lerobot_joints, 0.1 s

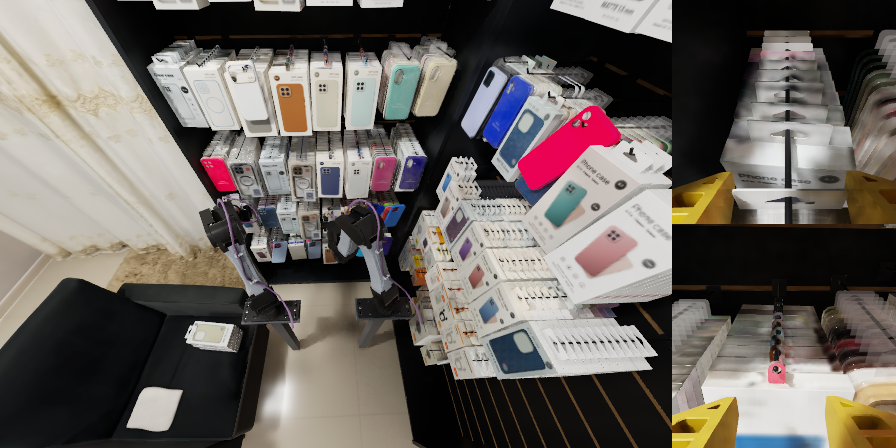R joints 36 121 34 81 36 2, 411 -33 387, 100 -1 -9, -1 -100 4, 39. L joints 30 118 51 45 25 9, 470 404 377, 94 7 -33, 7 -100 0, 52. Camera -256 -7 1181, 61 -3 -80, -4 -100 2
{"right_j1.pos": 35.9, "right_j2.pos": 121.4, "right_j3.pos": 34.4, "right_j4.pos": 80.9, "right_j5.pos": 36.4, "right_j6.pos": 1.5, "right_grip.pos": 42, "left_j1.pos": 29.9, "left_j2.pos": 117.6, "left_j3.pos": 50.9, "left_j4.pos": 45.4, "left_j5.pos": 24.5, "left_j6.pos": 8.9, "left_grip.pos": 56}

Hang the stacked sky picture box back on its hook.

{"right_j1.pos": 32.6, "right_j2.pos": 124.9, "right_j3.pos": 40.9, "right_j4.pos": 82.4, "right_j5.pos": 32.3, "right_j6.pos": 0.2, "right_grip.pos": 42, "left_j1.pos": 30.0, "left_j2.pos": 117.2, "left_j3.pos": 50.2, "left_j4.pos": 45.7, "left_j5.pos": 24.7, "left_j6.pos": 9.0, "left_grip.pos": 66}
